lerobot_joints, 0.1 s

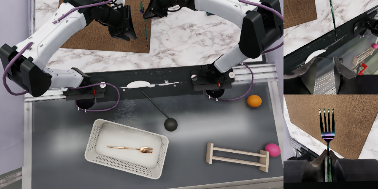R joints 36 89 61 -20 -20 50, 269 -10 127, 30 64 -71, -2 -74 -67, 4. L joints -40 74 64 -52 25 -38, 154 62 175, 5 -59 -81, -15 -81 57, 33. Camera -176 42 849, 14 -1 -99, -8 -100 0
{"right_j1.pos": 35.9, "right_j2.pos": 89.5, "right_j3.pos": 60.6, "right_j4.pos": -19.9, "right_j5.pos": -20.0, "right_j6.pos": 50.2, "right_grip.pos": 4, "left_j1.pos": -40.2, "left_j2.pos": 74.0, "left_j3.pos": 63.5, "left_j4.pos": -51.9, "left_j5.pos": 25.3, "left_j6.pos": -38.4, "left_grip.pos": 37}

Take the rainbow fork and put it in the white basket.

{"right_j1.pos": 35.8, "right_j2.pos": 89.2, "right_j3.pos": 61.0, "right_j4.pos": -17.9, "right_j5.pos": -19.8, "right_j6.pos": 50.5, "right_grip.pos": 0, "left_j1.pos": -34.0, "left_j2.pos": 77.4, "left_j3.pos": 64.4, "left_j4.pos": -44.0, "left_j5.pos": 30.8, "left_j6.pos": -43.3, "left_grip.pos": 37}
